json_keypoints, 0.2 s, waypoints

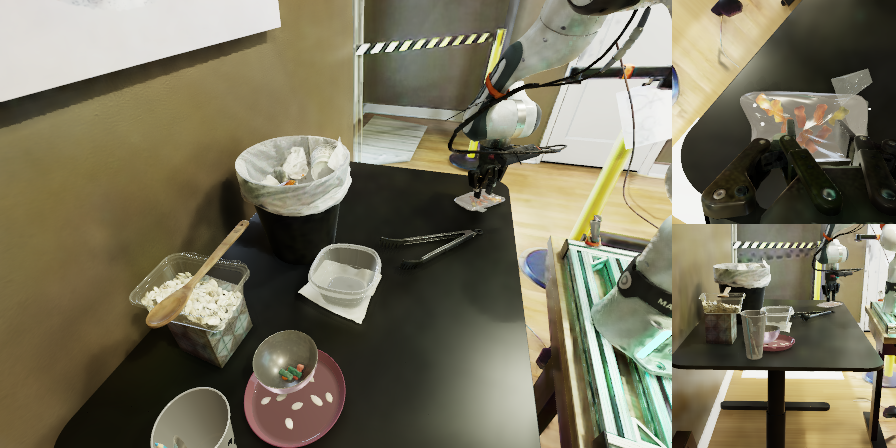R 285 -487 44, -2 2 -100, 68 73 0, 45. Camera 345 556 642, 33 -73 -60, -92 -38 -4
{"arm": {"points": [288.4, -489.0, 163.5, 263.2, -510.8, 43.7, 307.8, -463.0, 43.5]}}

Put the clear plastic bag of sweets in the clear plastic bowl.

{"arm": {"points": [292.0, -495.4, 146.4, 269.2, -519.6, 26.6, 313.4, -472.1, 26.2]}}
